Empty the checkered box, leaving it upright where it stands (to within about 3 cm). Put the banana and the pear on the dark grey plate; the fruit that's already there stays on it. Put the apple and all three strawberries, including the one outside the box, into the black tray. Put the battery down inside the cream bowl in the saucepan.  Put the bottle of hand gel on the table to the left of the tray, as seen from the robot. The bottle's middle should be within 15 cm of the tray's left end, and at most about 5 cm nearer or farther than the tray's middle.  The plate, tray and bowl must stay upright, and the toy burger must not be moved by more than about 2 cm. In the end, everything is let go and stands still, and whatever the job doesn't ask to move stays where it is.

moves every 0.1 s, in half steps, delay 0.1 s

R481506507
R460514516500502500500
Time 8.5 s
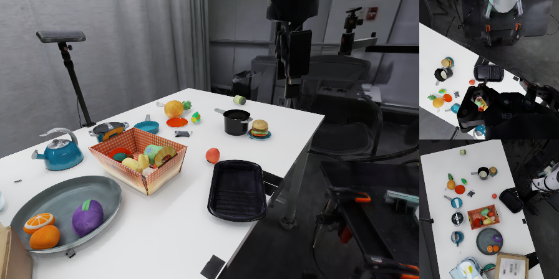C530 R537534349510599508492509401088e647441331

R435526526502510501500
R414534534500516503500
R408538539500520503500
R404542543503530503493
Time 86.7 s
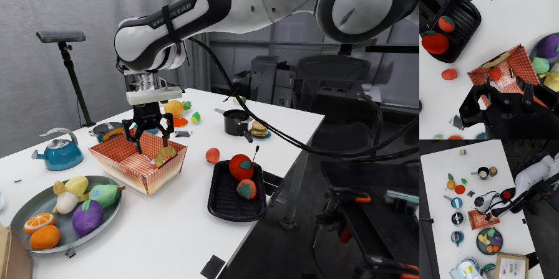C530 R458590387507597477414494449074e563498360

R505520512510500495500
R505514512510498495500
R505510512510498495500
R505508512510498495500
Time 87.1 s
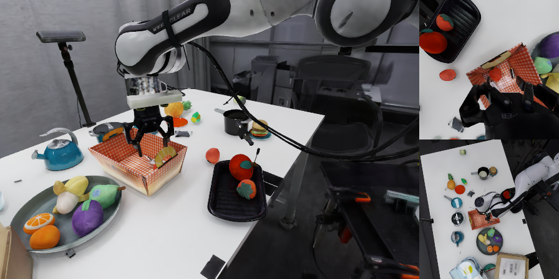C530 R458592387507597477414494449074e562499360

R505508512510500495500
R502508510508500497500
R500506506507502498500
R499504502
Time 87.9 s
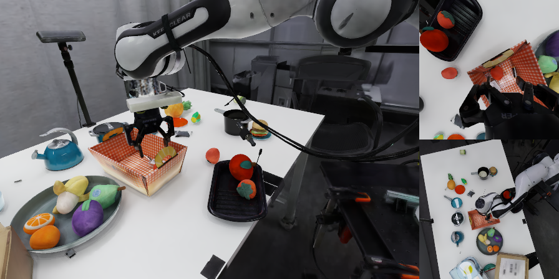C530 R458593388509598481415498448074e562499359

hold
hold
hold
hold
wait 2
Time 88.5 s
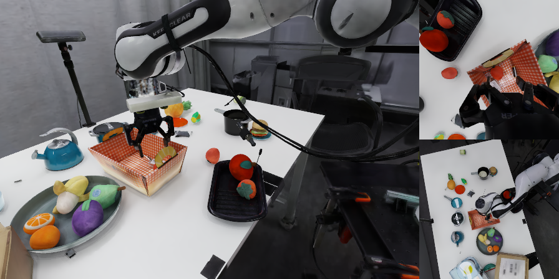C530 R458593389508598482414498448074e562499359

hold
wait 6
R500514500504506498500
R501530498508514497500
R500546497515522495505
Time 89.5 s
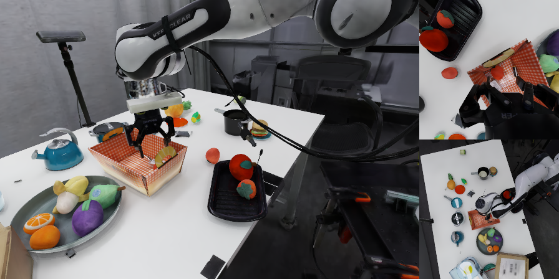C530 R459594389509598483414499449074e562499359

R501554496519524493505
R501546496518520495500
R501544498512512495500
R502538501507508498500
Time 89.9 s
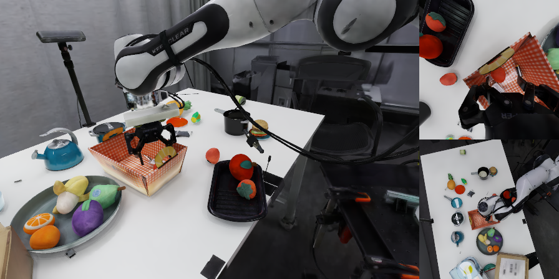C530 R459601388510599489409504458079e561499356

R502536504
R500532506
R499528504
R499526502
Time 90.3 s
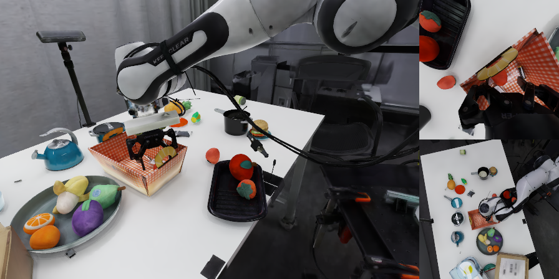C530 R460605388510599490408505460079e560500355

R497528500
R497528500
R497524500
R496520499
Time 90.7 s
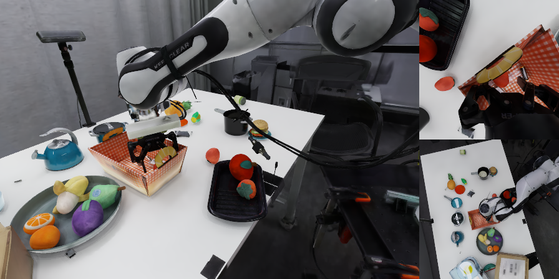C530 R460607388510599491408505461079e560501355

R496514499
R494510500
R493510499
R493508499
R493508499
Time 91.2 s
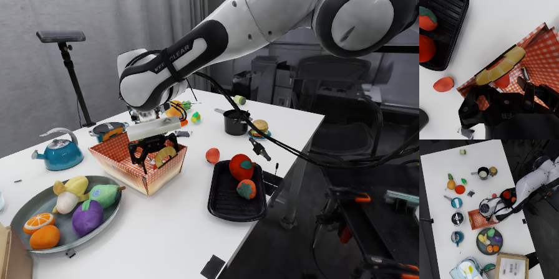C530 R460608388510599491408505461079e560501355

R494506500
R493504502
R494502500
R494500500
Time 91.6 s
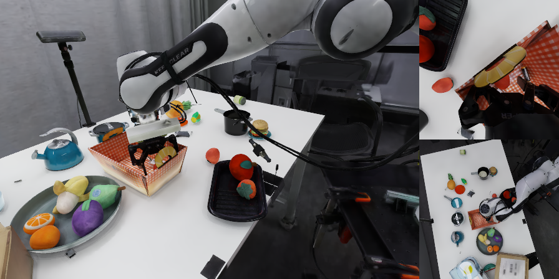C530 R460609388510599491408506461079e560502355

hold
hold
hold
hold
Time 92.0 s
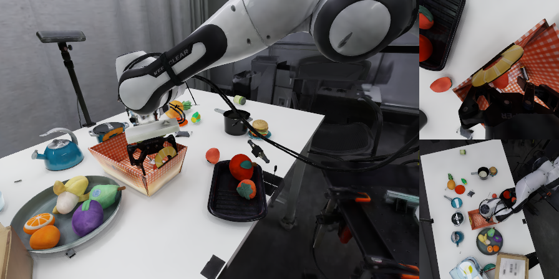C530 R459609388509599492408505461079e560503355

R504498498
R506498500
R504498501
R504498501
R506498500
R504498498
R503498497
